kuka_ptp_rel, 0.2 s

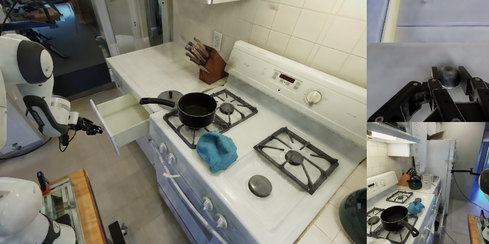R joints 60 46 15 -113 -89 132 146, 257 537 -136, 65 2 -76, -5 100 -2, 31. Camera 277 -335 634, 39 60 -70, 84 -54 0

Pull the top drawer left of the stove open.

PTP_REL {A1 -0.06, A2 -0.02, A3 -0.04, A4 0.01, A5 -0.03, A6 0.04, A7 -0.04}
GRIP(0.2)
